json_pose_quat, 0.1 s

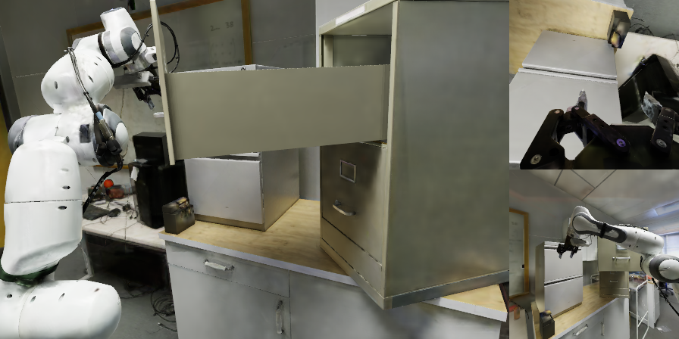R 613 349 547, 54 12 -84, -25 97 -2, 77. Camera -181 -571 569, 81 54 -23, 54 -84 -6
{"arm": {"position": [0.613, 0.349, 0.547], "rotation": [0.286, -0.124, 0.950, 0.027], "gripper": 0.077}}

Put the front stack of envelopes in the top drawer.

{"arm": {"position": [0.644, 0.382, 0.469], "rotation": [0.264, -0.100, 0.959, 0.013], "gripper": 0.078}}
